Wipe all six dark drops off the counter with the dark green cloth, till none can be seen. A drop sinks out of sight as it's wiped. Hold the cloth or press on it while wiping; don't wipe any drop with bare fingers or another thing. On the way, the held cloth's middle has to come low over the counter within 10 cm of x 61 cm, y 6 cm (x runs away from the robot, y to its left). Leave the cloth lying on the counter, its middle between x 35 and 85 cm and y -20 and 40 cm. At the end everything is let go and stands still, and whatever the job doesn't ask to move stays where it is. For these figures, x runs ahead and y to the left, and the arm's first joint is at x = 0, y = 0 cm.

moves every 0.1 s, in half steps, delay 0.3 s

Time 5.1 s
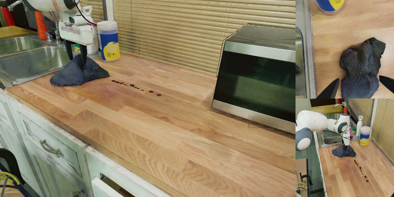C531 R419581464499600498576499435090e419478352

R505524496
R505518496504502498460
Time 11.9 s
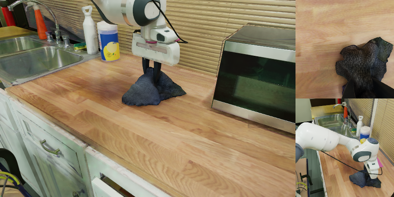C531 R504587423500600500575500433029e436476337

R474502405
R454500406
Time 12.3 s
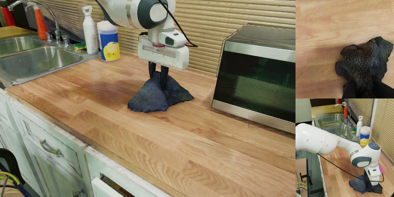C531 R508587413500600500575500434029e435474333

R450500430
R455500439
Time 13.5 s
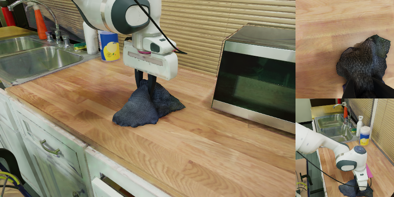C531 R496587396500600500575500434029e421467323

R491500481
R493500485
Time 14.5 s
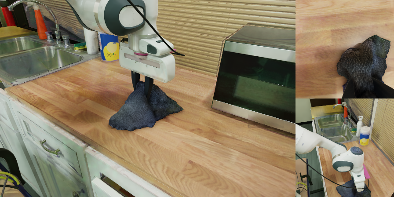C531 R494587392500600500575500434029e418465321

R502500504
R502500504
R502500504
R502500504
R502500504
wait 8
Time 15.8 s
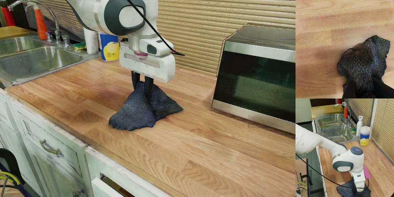C531 R494587392500600500575500434029e418465321

hold
hold
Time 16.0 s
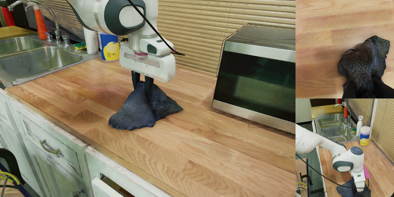C531 R494586392500600500575500434029e418465321

hold
R499502502499500502540
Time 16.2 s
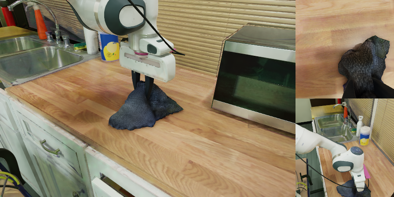C531 R494586392500600500575500434029e418465321

R499502502499500502540
R499502502499500502535
R500502500499500502515
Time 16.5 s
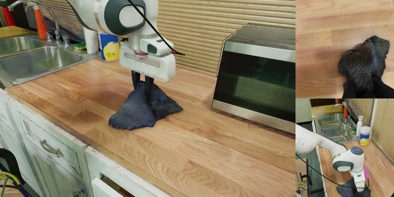C531 R494586392500600500575500434032e418465321

hold
hold
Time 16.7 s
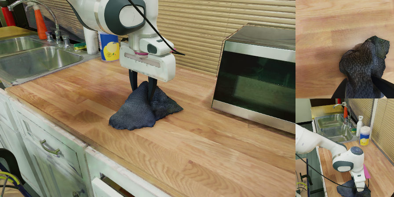C531 R494586392500600500575500434061e418465321

hold
hold
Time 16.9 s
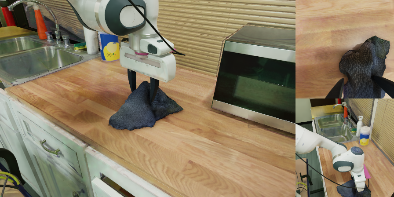C531 R495587393500600500575500434069e418466322

R498472499
R498444499
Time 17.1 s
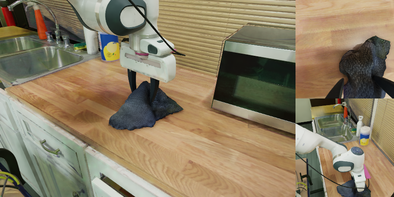C531 R495587393500600500575500434069e419466322

R498404499
R498374496
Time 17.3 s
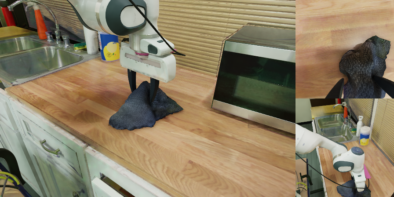C531 R495587392499600500575500434069e419466322

R496360492
R494360488
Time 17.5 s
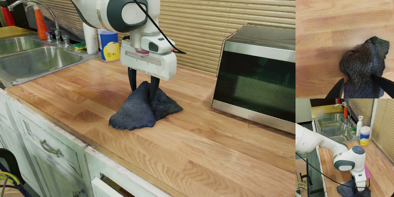C531 R495584393498600499575501434069e418466321

R492402487
R493444485
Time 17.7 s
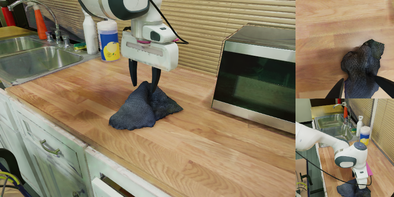C531 R495576394498600499575501434069e416465320

R496480485
R496498485
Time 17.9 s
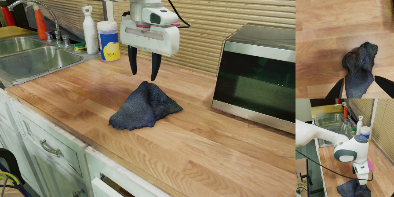C531 R495566394498600499576501435069e413464318

R498500486
R497500488
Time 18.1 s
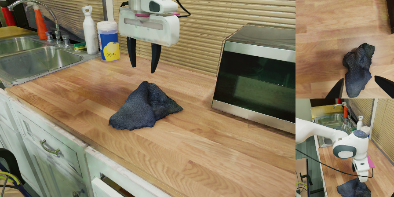C531 R495561394499600500576500435069e411464317

R497500488
R496498492
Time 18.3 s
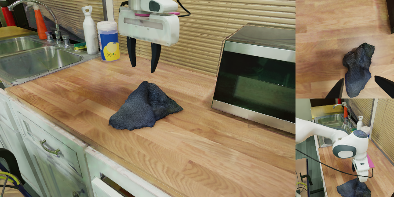C531 R495561394499600500576500435069e410464317

R495496494
R495494497
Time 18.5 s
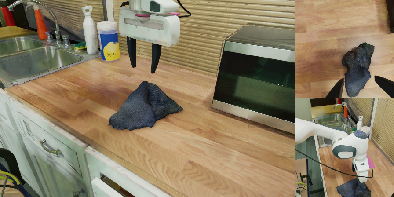C531 R495562393499600499576501435069e411464317

R497496500
hold
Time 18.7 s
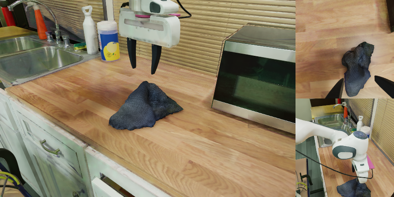C531 R495562393499600499575501434069e410464316

hold
R502502504
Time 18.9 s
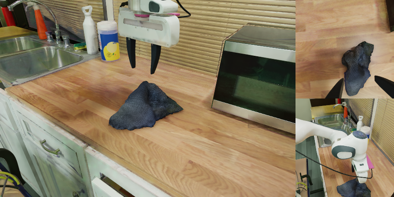C531 R494561392499600499575500434069e410464316

R502502504
R503502502
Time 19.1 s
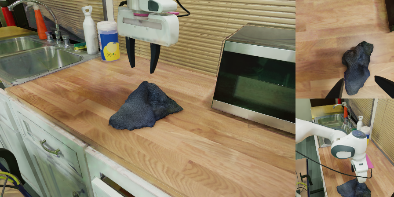C531 R494561392499600499575500434069e409463316

R503502502
R503502502
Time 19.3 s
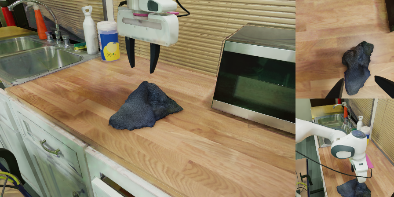C531 R494561392499600500576500434069e409463316

hold
hold
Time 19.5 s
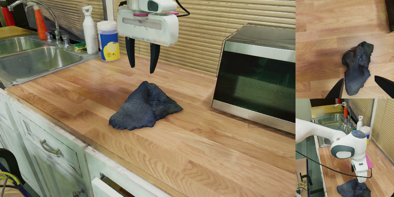C531 R494561392500600500576500434069e409463316

hold
hold
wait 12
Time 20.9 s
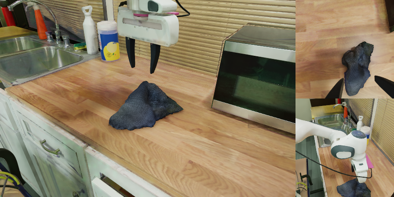C531 R494561392500600500576500434069e409463316

hold
hold
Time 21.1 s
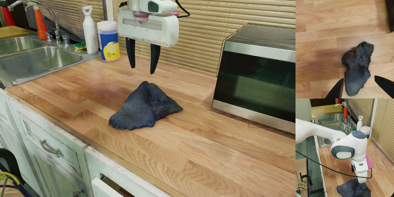C531 R494561392499600500576500434069e409463316

done
